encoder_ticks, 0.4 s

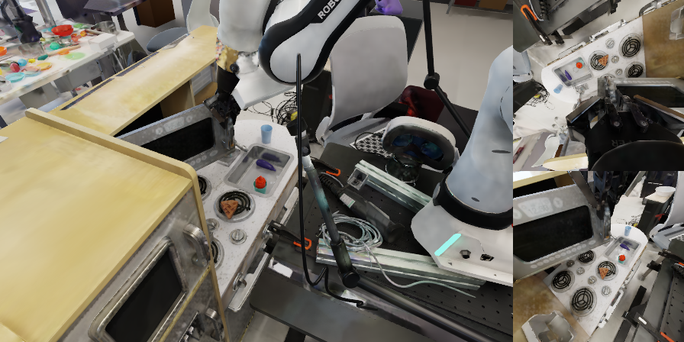R joints 12 1 -7 -143 -17 157 42, 527 43 358, 24 -7 -97, 36 93 2, 21. Camera 186 539 769, 34 -64 -69, -88 -47 0
2182,2061,1971,424,1850,3834,2521,21

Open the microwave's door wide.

2189,2055,1970,422,1823,3823,2539,0
